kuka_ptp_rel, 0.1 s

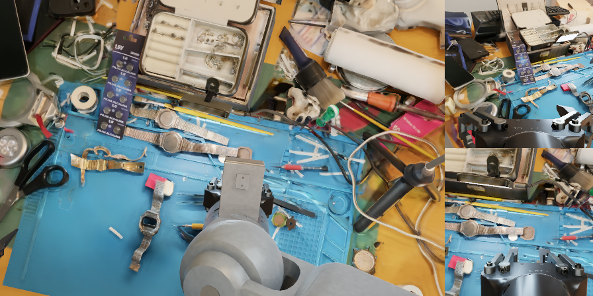R joints 20 65 -75 106 133 -8 68, 471 12 56, 44 9 -89, 22 -98 1, 34. L joints 108 -79 -73 -135 -14 34 45, 306 324 124, 79 -24 -57, -29 -96 0, 103. Camera 355 0 770, 21 7 -98, 34 -94 0

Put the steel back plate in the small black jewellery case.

R: PTP_REL {A1 -0.27, A2 0.21, A3 -0.10, A4 -0.73, A5 -0.31, A6 -0.10, A7 -0.43}
R: GRIP(33.9)
